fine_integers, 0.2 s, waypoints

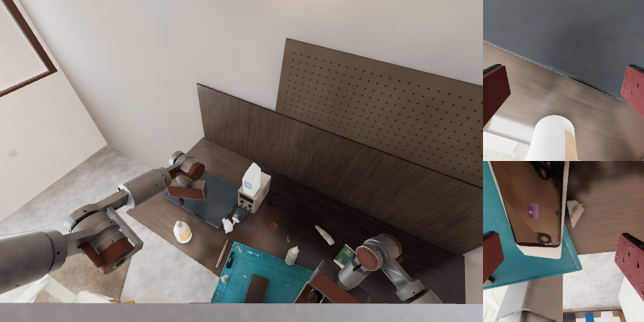R 192 -280 89, -21 18 -96, -65 -76 0, 80. L 574 209 84, 1 0 -100, -12 -99 0, 78. Base. Camera 62 -1 981, 64 -1 -76, 0 -100 1
19198,-27995,8948,-28294,10462,3977,7959,57428,20935,8426,31337,-1825,194,7807,0,0,0

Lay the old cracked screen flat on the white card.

18299,-30558,11478,-28323,10496,3970,8028,57432,20942,8429,31338,-1825,193,7762,0,0,0
